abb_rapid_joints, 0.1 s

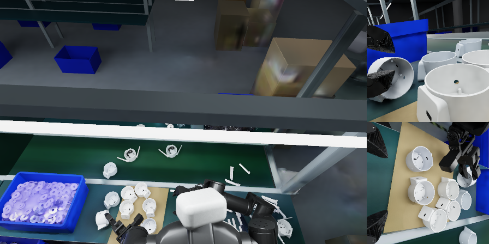R joints -35 -31 62 -130 -20 66 32, 272 103 166, -2 66 -75, 100 2 -2, 92. L joints 37 33 -15 -120 -28 74 31, 235 510 84, 59 74 -34, -32 -17 -93, 31. Camera -71 73 1383, 63 -4 -77, -3 -100 2
T_ROB_R: MoveAbsJ [-34.9,-30.6,62.5,-130.0,-20.0,66.0,32.5], vmax, fine, tool0;
T_ROB_R: g_MoveTo 92.0;
T_ROB_L: MoveAbsJ [37.3,32.6,-14.7,-120.0,-28.2,74.0,31.5], vmax, fine, tool0;
T_ROB_L: g_MoveTo 31.2;

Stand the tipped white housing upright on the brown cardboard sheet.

T_ROB_L: MoveAbsJ [34.6,32.5,-12.8,-115.1,-30.0,70.6,28.1], vmax, fine, tool0;
T_ROB_L: g_MoveTo 31.8;
